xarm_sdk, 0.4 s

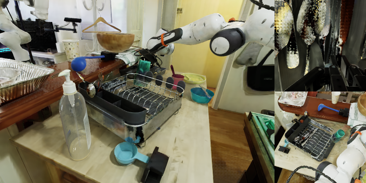R 801 -429 34, 46 -14 -88, 87 -13 48, 11. Camera 391 614 380, 36 -82 -44, -91 -42 4
arm.set_servo_cartesian([800.6, -429.0, 34.1, 151.5, 3.7, 79.7])
arm.set_gripper_position(112)

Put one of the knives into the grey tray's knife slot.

arm.set_servo_cartesian([802.7, -429.7, 40.0, 151.3, 4.0, 79.8])
arm.set_gripper_position(0)
